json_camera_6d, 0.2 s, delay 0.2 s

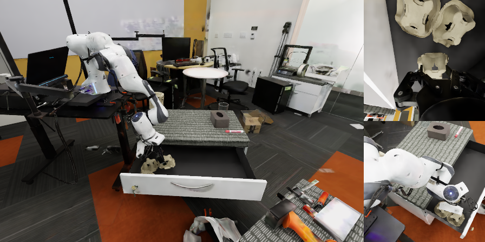R -111 248 1005, 36 80 48, -19 -45 87, 72. Camera 598, 0 -88 -47
{"arm": {"position": [-0.111, 0.248, 1.005], "rotation": [-0.915, 0.403, 0.012, -0.186, -0.448, 0.874], "gripper": 0.072}}

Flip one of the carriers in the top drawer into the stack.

{"arm": {"position": [-0.120, 0.140, 0.961], "rotation": [-0.914, 0.405, 0.004, -0.200, -0.461, 0.864], "gripper": 0.071}}
